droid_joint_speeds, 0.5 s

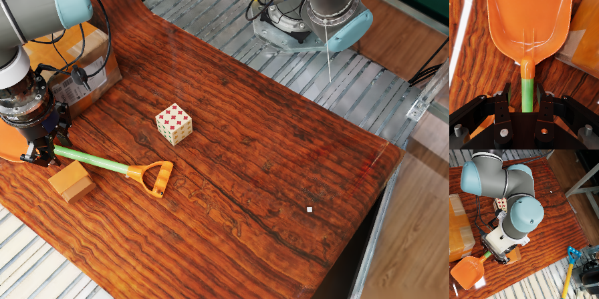R joints -22 -59 78 -108 -90 47, 674 -146 33, 0 0 -100, -92 -40 0, 44. Camera 774 341 745, -40 -28 -87, -62 78 4

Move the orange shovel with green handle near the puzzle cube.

[0.00, 0.00, 0.01, -0.02, -0.01, 0.01, 1.00]
